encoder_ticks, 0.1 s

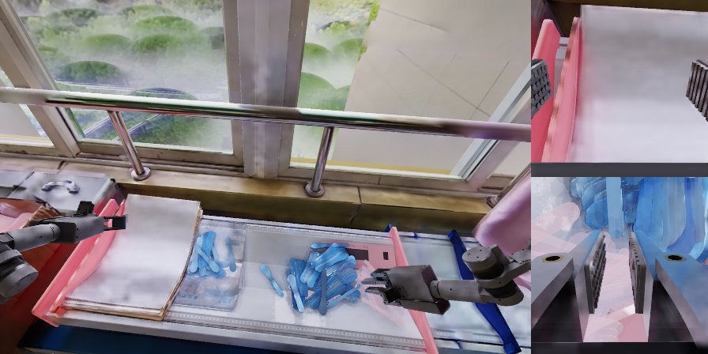R joints -39 49 -17 -115 -8 42 14, 381 -302 28, 38 38 -84, 74 43 53, 16. L joints 90 87 -74 -122 8 73 -37, 479 441 160, 72 1 -69, 0 -100 -1, 81. Torso joints 144. Base. Camera 58 4 747, 72 1 -69, 4 -100 3
1602,2609,1856,743,1962,2524,2208,16,3075,3037,1203,659,2136,2883,1622,81,144,0,0,2048

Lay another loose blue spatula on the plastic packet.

1612,2627,1839,749,1961,2539,2207,17,3075,3037,1203,660,2136,2883,1622,81,144,0,0,2048
